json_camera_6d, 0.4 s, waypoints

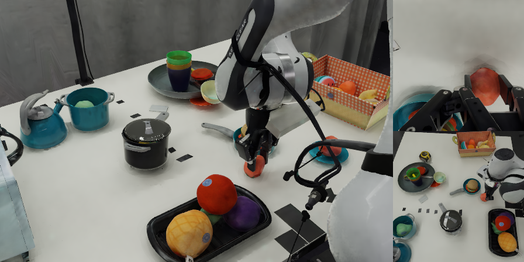R 146 75 1062, 1 83 56, -76 37 -53, 40. Camera 698, 0 -82 -57
{"arm": {"position": [0.146, 0.075, 1.062], "rotation": [0.647, 0.419, -0.637, -0.762, 0.368, -0.533], "gripper": 0.040}}

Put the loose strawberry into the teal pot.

{"arm": {"position": [0.146, 0.042, 1.040], "rotation": [0.648, 0.422, -0.634, -0.762, 0.367, -0.534], "gripper": 0.000}}
